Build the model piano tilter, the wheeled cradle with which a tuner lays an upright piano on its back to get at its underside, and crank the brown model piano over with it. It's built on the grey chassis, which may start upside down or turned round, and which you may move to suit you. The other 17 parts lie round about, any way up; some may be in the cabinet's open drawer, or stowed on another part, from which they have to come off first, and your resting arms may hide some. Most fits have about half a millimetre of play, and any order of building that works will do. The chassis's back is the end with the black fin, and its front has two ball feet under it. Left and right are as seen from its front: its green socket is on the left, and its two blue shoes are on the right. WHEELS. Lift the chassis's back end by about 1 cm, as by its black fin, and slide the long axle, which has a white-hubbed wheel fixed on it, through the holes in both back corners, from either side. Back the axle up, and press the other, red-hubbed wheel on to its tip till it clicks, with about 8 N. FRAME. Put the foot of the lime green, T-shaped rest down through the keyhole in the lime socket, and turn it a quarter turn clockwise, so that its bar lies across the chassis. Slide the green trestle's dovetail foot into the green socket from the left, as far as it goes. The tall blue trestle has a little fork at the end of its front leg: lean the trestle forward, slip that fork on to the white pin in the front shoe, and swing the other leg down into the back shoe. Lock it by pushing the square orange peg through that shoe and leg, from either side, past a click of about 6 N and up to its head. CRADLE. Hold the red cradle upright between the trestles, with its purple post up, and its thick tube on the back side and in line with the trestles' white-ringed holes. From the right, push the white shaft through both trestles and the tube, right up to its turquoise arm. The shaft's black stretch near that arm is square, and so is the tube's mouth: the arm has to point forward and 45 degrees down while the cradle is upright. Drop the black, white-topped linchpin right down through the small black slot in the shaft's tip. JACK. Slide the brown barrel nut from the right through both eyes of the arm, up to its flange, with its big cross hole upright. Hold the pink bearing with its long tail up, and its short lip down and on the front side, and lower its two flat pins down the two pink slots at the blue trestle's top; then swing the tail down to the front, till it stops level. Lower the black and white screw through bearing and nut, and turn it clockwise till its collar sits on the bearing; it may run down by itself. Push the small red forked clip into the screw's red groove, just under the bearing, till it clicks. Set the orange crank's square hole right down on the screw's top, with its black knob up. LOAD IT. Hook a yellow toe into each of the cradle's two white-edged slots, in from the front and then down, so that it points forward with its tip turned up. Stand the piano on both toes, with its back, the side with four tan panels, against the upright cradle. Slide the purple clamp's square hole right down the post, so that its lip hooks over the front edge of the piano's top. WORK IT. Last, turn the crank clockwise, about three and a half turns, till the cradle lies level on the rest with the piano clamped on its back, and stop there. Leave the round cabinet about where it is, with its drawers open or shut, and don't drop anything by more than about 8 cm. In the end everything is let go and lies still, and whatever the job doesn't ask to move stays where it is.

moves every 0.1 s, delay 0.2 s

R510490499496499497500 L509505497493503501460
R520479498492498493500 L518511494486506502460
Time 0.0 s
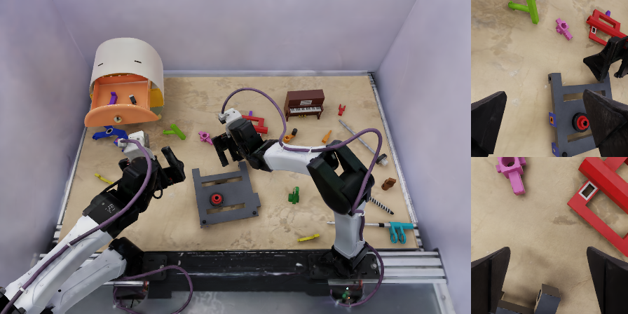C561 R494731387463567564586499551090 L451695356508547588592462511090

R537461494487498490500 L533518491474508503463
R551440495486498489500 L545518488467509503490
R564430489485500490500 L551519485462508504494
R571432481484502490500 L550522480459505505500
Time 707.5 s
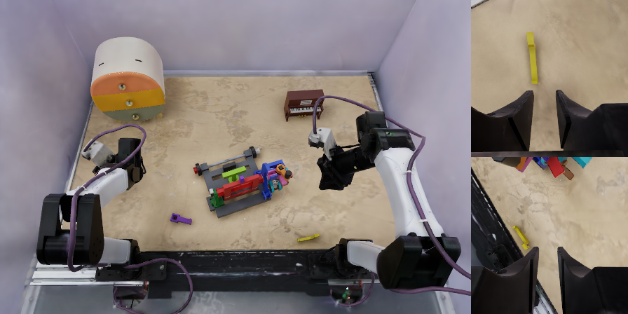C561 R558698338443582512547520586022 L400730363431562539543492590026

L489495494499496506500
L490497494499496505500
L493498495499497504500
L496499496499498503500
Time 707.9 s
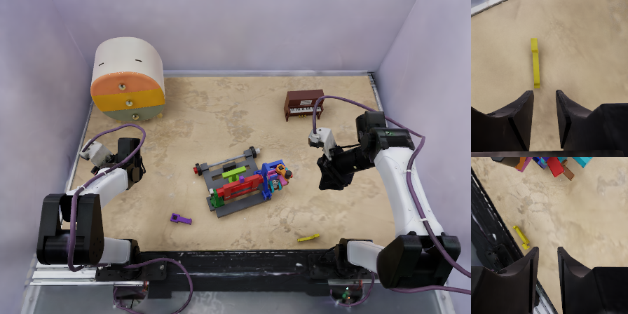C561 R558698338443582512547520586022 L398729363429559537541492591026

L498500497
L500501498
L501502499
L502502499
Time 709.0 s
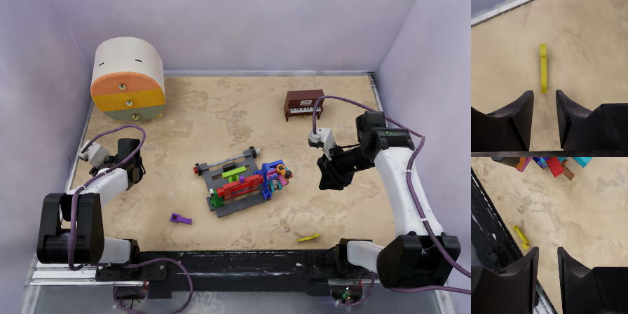C561 R558698338443582512547520586022 L396730362425557534539495592026

L493508511502503500500
L493509511502503500500
L495509510502503499500
L497506511503503499500
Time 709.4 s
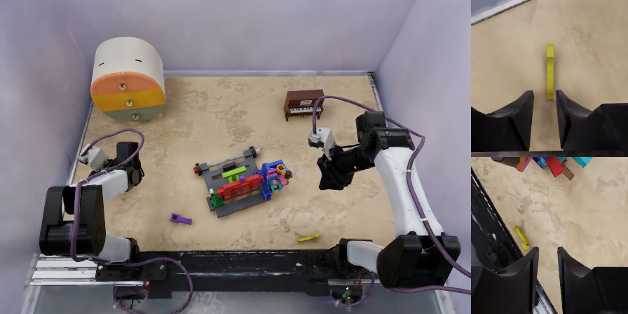C561 R558698338443582512547520586022 L393735361424557532537498593026

L498505512503503499500
L498506511502503499500
L497507510502503498500
L497506509502503498500
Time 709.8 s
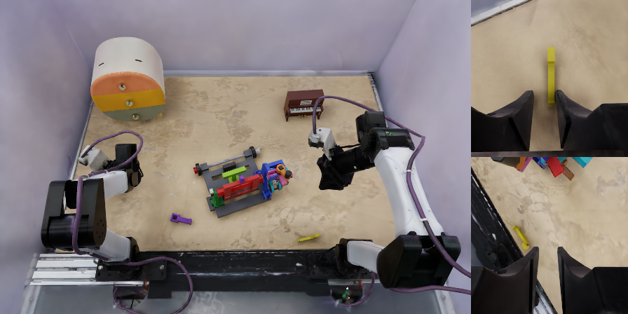C561 R558698338443582512547520586022 L392736361424556532537498593026

L499503509502503498500
L501501509502504498500
L502500509502504498500
L502500508502503498500
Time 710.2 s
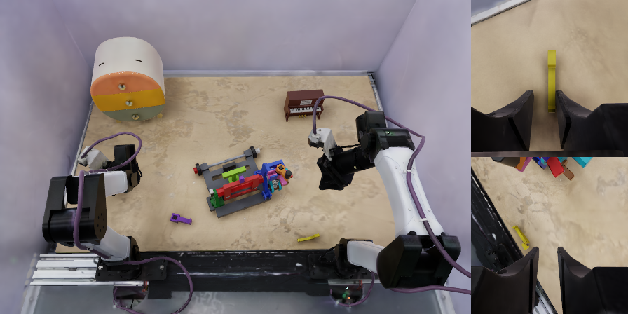C561 R558698338443582512547520586022 L390738362423556532537498593026

L502500507501503498500
L502500506501503498500
L501500504
L501500503
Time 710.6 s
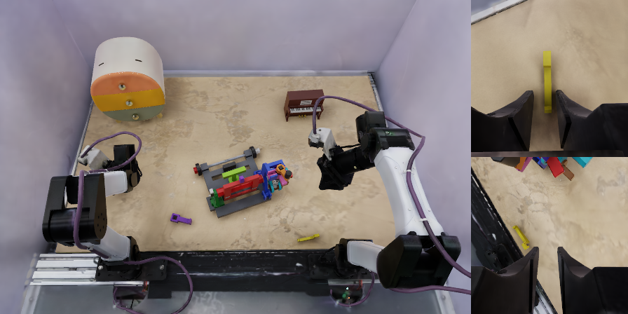C561 R558698338443582512547520586022 L391738363424556534539497592026

hold
hold
hold
L500500499500499500473
